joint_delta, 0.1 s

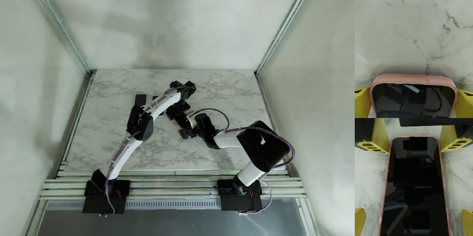R joints 36 96 31 25 -1 0, 319 -80 31, 62 45 -64, 58 -81 -1, 93. L joints -40 154 146 -79 -5 -77, 402 -21 13, 8 5 -100, 60 -80 1, 75. Camera -110 -8 851, 50 -1 -87, -1 -100 1

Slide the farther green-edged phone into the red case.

R499535489550500501501 L500501494504503500489
